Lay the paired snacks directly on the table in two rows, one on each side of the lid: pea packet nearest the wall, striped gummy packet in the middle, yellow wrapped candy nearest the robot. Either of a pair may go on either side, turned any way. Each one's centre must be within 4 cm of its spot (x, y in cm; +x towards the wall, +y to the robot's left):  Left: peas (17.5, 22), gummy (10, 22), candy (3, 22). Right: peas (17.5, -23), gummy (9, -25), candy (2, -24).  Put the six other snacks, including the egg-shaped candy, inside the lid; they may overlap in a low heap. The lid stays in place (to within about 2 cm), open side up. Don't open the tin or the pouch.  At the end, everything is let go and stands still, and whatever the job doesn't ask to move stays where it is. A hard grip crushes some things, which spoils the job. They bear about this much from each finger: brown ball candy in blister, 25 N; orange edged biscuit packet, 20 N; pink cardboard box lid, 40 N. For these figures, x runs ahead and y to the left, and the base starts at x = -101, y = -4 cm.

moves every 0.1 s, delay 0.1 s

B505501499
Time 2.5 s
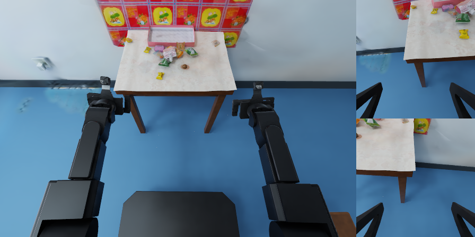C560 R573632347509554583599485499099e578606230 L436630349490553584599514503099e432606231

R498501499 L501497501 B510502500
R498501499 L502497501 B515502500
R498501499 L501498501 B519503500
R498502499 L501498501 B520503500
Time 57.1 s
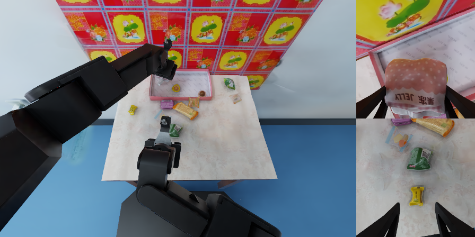C560 R493626295507586551599500486051e549605238 L488627380515592537593500464071e438561300

L495499501
L498499501
L499498501
L499498501
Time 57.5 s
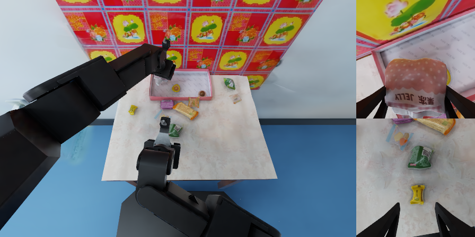C560 R492627295507586550599500486051e548606238 L487627380514592538593500464071e437561300

hold
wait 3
R501508501 L500511502
R502517501 L502522505
R503532500e501501492 L502534504
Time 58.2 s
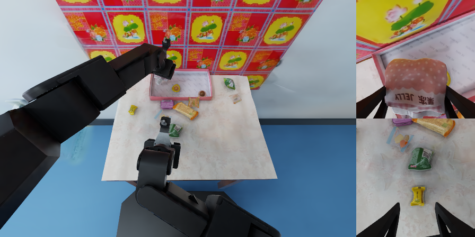C560 R492629295506586551599502485051e548606237 L483630382514591540593501464071e439560301

R504538502499500498500e501500492 L515538501
R507540499497502498500 L531529497497503499490
R506533502498501498500 L533522495497503499490
R505524503 L527520490497502499490
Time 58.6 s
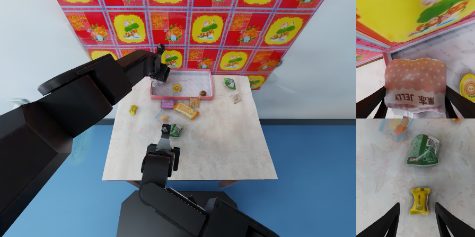C560 R493641297507585552599501485051e549606235 L481637387514590541594502465070e446559303

R503520501 L523518486496501500490
R501512499 L520510489498502499490
R501506498e502499505 L521507490498502499490
R500502499e503499506 L522507490498502499490
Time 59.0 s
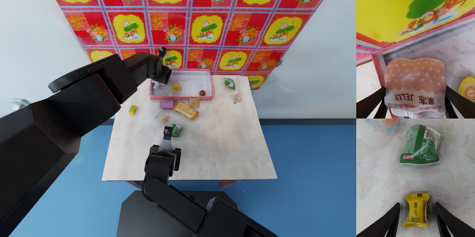C560 R494646297508586551599501484051e548606235 L482640386513591540594502466070e450559304

L522507490498502499490
L522506491498503499490
R501501501 L517502495
L508498500
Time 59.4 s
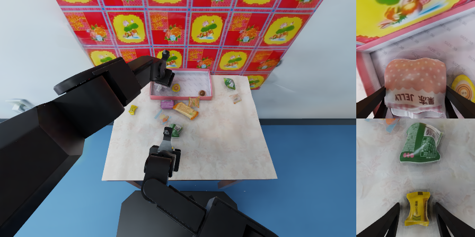C560 R493646297507586551599501484051e548606235 L487642383514592538593501464070e452559303

R502501501 L500497502
R502501501 L499498501
R502501501
R502501501
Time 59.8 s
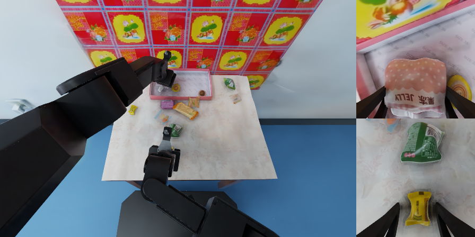C560 R493646297507586551599501484052e549606236 L487643383514592537593501464070e453559303

R502501501 L501498500
R502501501
R502501501
R502501500
R503501500500500499460 L500499501500500500514
R503501500500500499460 L500499501501500500512
R501499499500499499462 L499500500500500500512
R498497497500499500477
